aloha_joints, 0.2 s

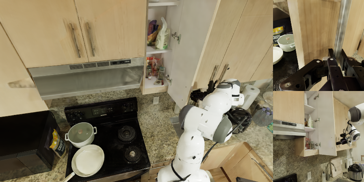R joints -14 12 -44 -109 75 78 58, 513 -269 711, 61 74 -28, 77 -64 0, 13. Camera -218 289 1463, 74 -16 -65, -21 -98 0
[-0.251, 0.212, -0.761, -1.899, 1.311, 1.370, 1.011, 0.15]

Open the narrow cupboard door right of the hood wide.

[-0.252, 0.207, -0.761, -1.907, 1.309, 1.358, 1.012, 0.00]
